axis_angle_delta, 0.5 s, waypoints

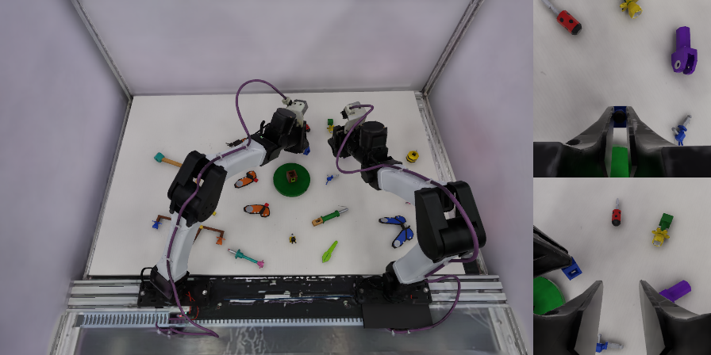R 440 -179 129, 85 37 -39, 38 -92 -5, 36. L 459 -84 82, 59 -58 -56, -49 -81 33, 11. Camera -150 17 968, 48 2 -88, -1 -100 -3

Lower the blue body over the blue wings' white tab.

right position: -6.3 4.2 0.7; rotation: 0.17 -0.62 0.77 17.0; gripper: 3.6
left position: -2.3 -0.2 4.3; rotation: -0.72 0.30 -0.63 18.1; gripper: 0.0
